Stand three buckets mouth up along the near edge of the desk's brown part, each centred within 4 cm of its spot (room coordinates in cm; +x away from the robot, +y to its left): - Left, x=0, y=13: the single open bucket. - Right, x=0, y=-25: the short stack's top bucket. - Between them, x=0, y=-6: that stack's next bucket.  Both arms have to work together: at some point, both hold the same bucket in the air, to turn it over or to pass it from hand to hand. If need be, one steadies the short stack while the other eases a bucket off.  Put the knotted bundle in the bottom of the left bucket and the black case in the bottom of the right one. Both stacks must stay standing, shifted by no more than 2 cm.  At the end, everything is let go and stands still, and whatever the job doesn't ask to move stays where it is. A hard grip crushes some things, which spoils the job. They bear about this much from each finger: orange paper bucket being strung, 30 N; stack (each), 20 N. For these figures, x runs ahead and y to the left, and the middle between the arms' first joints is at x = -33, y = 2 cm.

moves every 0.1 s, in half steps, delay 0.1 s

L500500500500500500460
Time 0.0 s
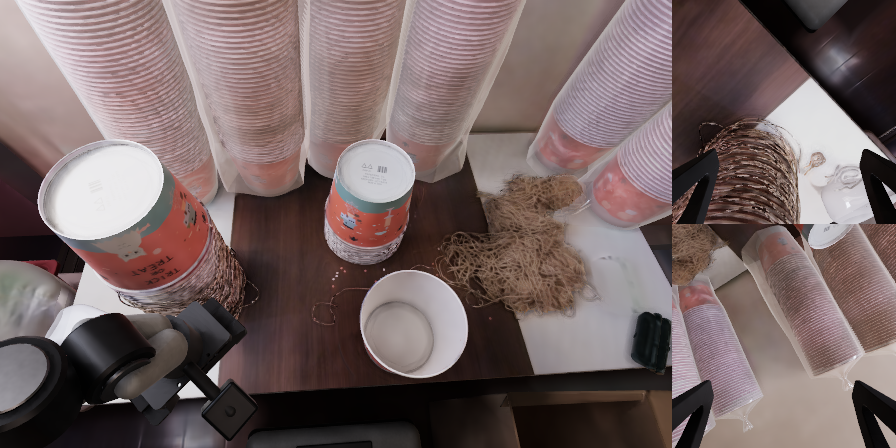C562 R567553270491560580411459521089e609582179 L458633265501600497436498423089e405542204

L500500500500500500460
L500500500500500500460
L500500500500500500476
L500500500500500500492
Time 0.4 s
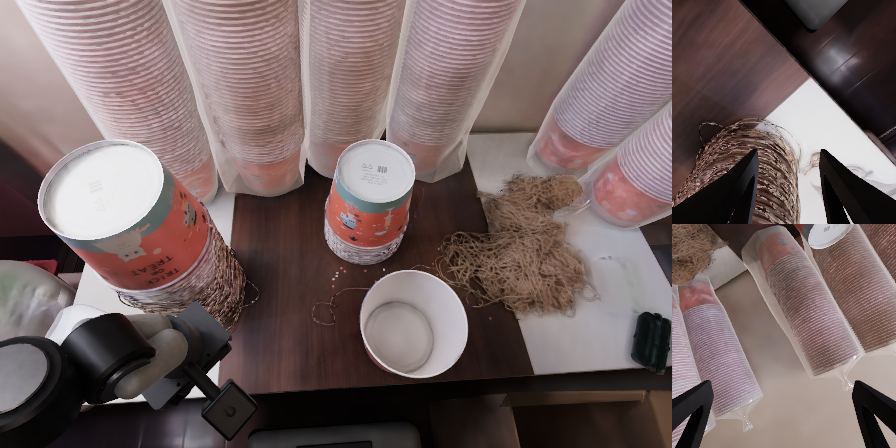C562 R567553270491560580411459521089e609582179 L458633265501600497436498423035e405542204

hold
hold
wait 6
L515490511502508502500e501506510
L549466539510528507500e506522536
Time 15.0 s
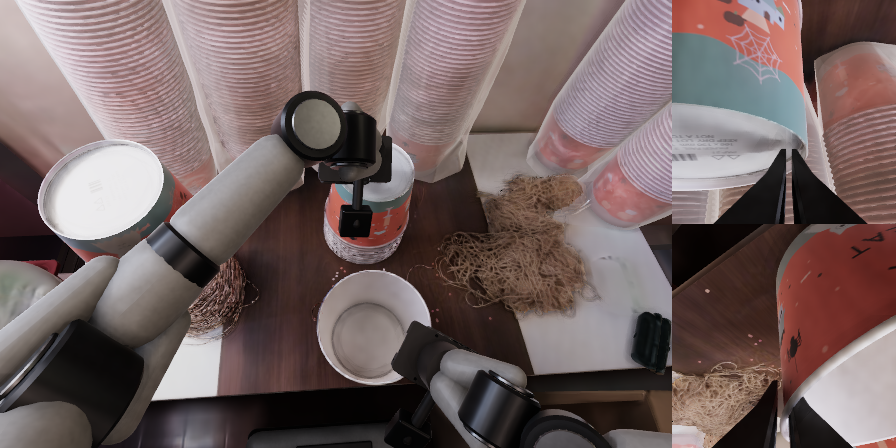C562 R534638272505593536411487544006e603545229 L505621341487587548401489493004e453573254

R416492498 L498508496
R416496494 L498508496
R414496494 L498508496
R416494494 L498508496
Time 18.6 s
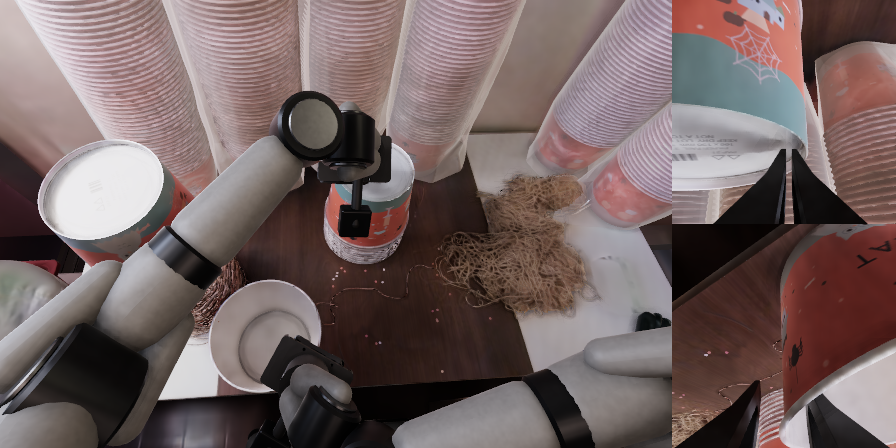C562 R495646269504593537411486544028e574567254 L505621341487587548401489493004e453575254

L500508496
L500508496
L498508496
L498508496
L500508496
L500508496
L500508496
L500508496e515530493
L498508496e523544491
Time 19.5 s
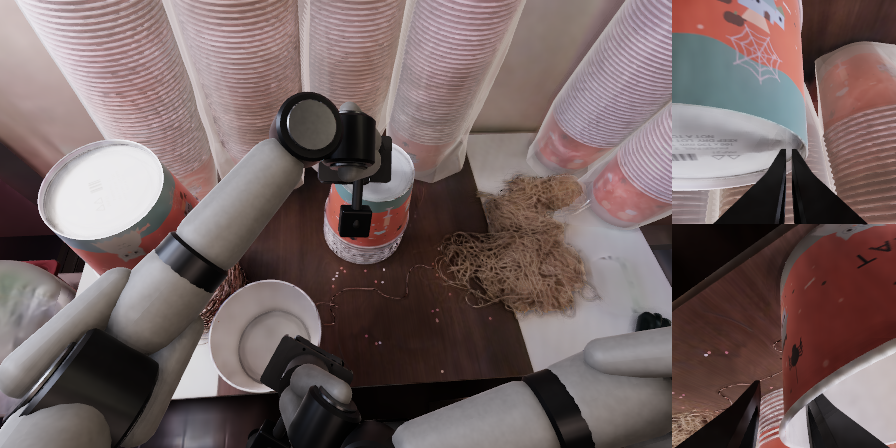C562 R495646269504593537411486544028e574567254 L505621341487587548401489493004e455578253

L500510494
L500508496
L500508496
L500508496
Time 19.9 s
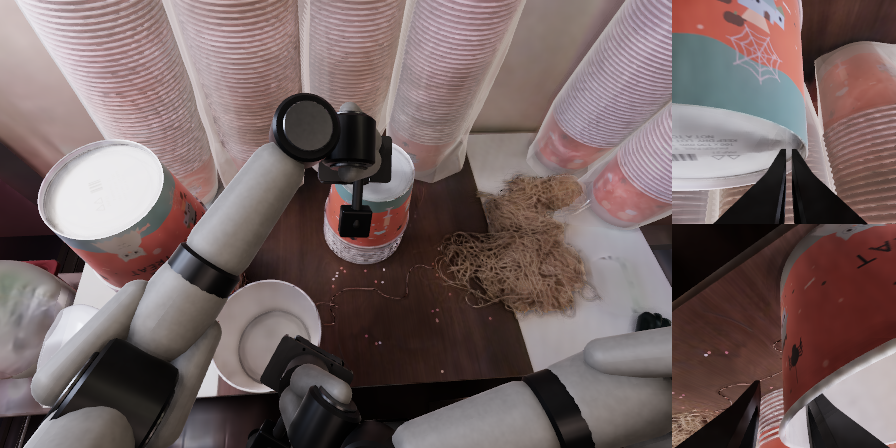C562 R495646269504593537411486544028e574567254 L505621341487587548401489493004e457583252

L500508496
L498508496
L498508496
L500508496
L500506496e520526493
L500508496e535542488
L500510496
L500508496
L498508496
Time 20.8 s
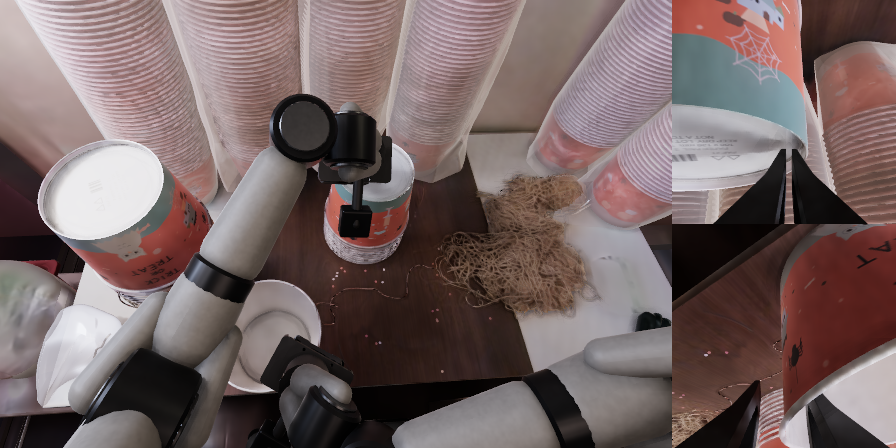C562 R495646269504593537411486544028e574566254 L505621341487587548401489493004e461587251

L498508496
L498508496
L500508496
L498506498
L498506496
R502484500 L500496504
R504468498 L503482510
R512446501500500504500 L501474508
R524436504500500504500 L500466506e485468511
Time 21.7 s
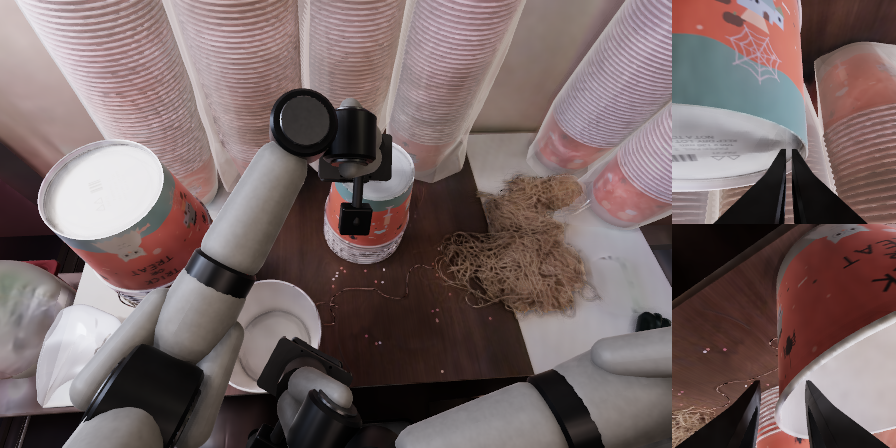C562 R495642268502593537411485543028e576564253 L506621341487588546401488494004e461586252

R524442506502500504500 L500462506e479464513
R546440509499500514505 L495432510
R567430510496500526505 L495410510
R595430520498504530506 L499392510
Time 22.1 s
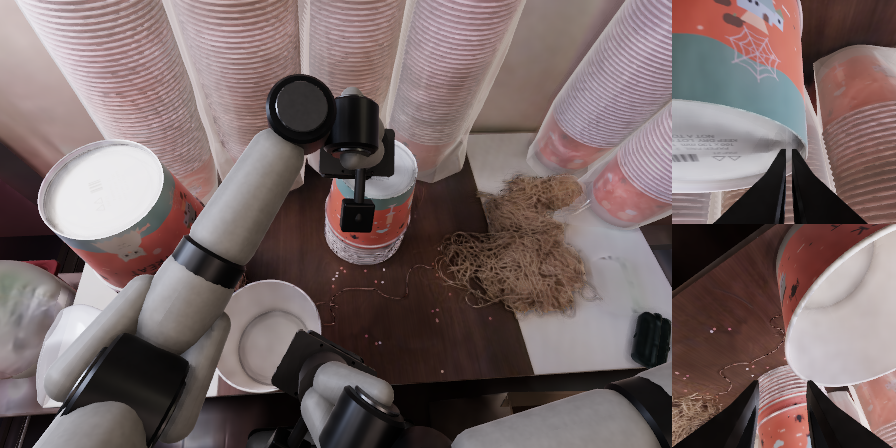C562 R500629268492593536412476542031e587554246 L506616340487589544401489494004e459580254

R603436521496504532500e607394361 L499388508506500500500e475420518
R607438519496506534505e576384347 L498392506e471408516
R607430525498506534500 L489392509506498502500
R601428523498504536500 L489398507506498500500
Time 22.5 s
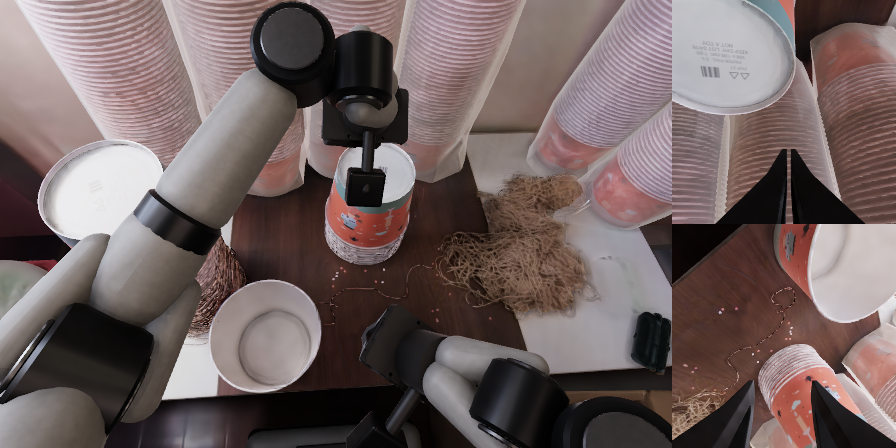C562 R518616271468589532421456544036e607536220 L506598340488589544401489495003e456568256

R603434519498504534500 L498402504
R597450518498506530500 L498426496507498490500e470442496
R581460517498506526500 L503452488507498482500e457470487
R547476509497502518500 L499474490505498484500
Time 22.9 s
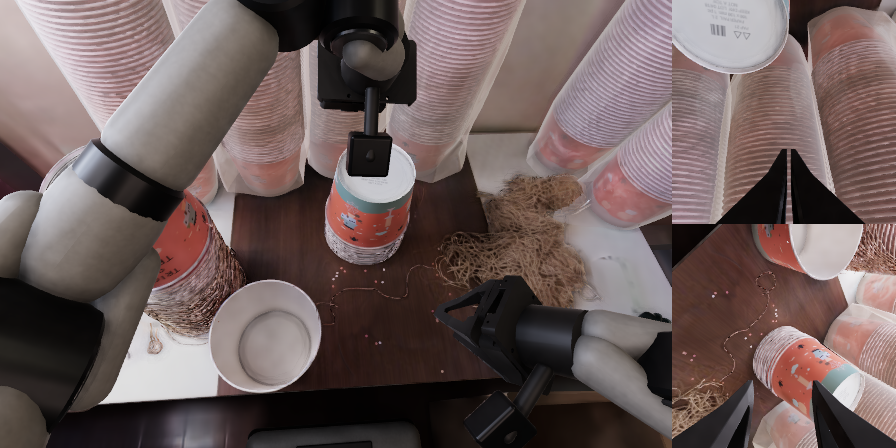C562 R536604274447579531435439545037e609523199 L507584339492588546400494494003e452558257

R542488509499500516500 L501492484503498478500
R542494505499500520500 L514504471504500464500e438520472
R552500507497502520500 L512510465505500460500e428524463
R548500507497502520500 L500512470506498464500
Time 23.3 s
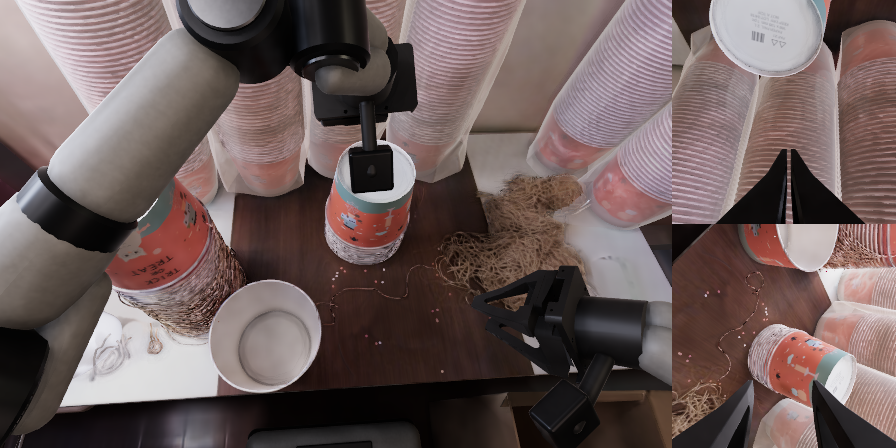C562 R545601276436570530445430546037e609522197 L509585334512587548402518493002e441563251

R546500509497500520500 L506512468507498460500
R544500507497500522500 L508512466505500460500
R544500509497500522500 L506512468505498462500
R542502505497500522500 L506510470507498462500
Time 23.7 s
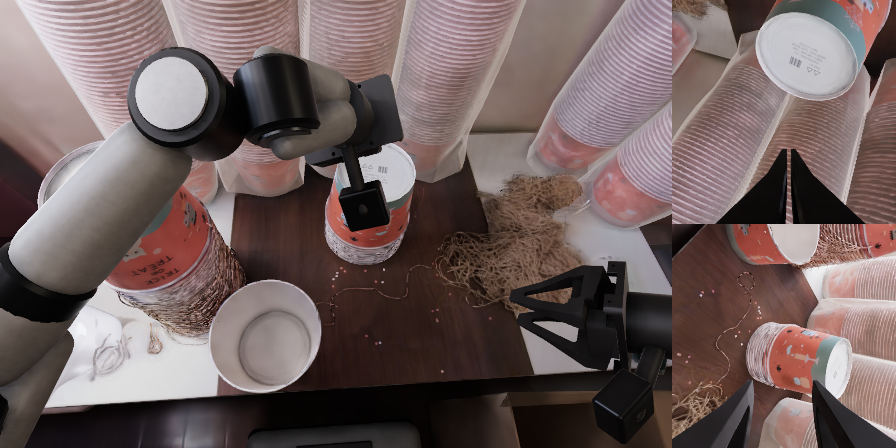C562 R554601277427562529455425548037e609523199 L511589327534580550409542494002e432572244

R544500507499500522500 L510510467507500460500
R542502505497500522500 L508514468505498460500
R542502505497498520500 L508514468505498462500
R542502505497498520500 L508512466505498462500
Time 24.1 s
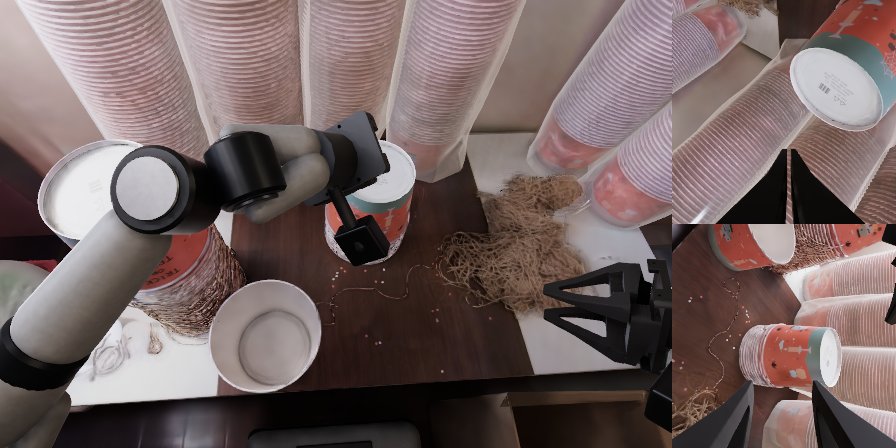C562 R563600279418549529469419550037e610527204 L514592320555566552425566495002e427586234

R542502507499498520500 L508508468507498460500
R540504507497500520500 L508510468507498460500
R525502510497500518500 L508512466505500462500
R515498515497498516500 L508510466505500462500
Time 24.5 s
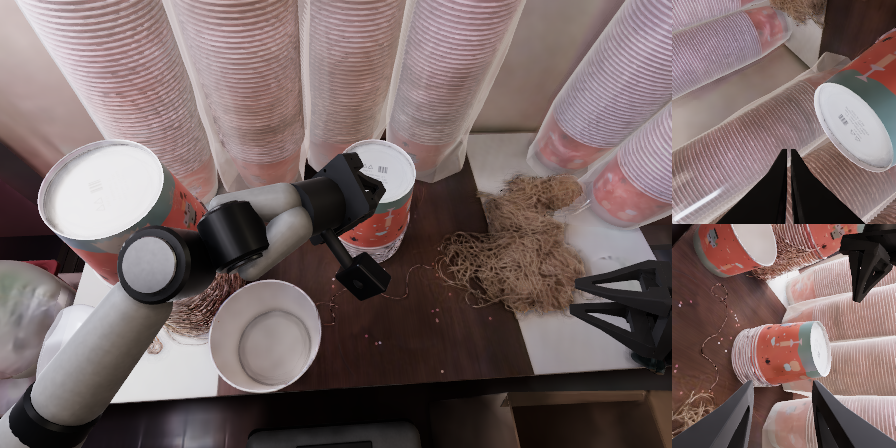C562 R571600281412538529481416551037e612532210 L517596313571546554447585497002e427598222

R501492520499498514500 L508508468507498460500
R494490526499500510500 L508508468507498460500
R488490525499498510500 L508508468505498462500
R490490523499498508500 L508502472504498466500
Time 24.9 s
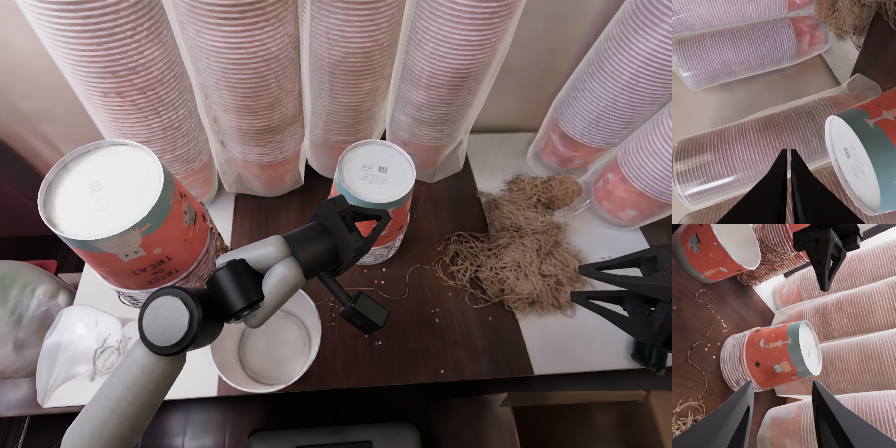C562 R572599285409530528488415551037e612536214 L519601306580523555473596499002e429608211

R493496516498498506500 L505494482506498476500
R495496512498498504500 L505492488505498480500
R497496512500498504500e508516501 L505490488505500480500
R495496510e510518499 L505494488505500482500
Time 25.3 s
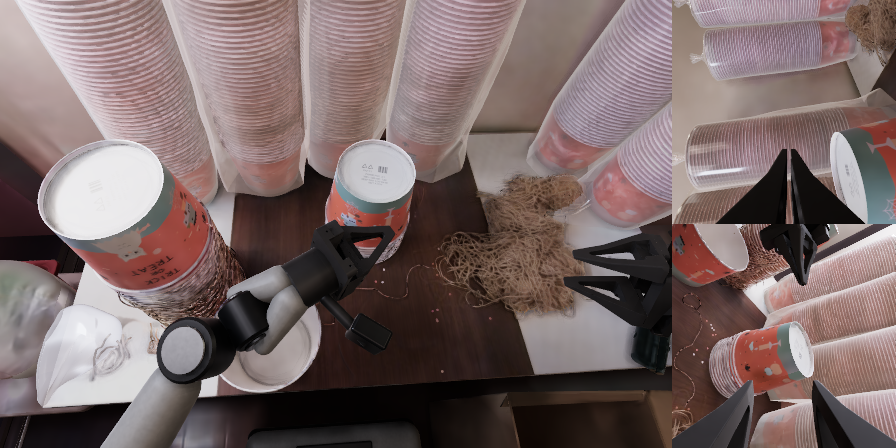C562 R570597290408526528491414551037e612539217 L520602302583508556490600501002e433613204

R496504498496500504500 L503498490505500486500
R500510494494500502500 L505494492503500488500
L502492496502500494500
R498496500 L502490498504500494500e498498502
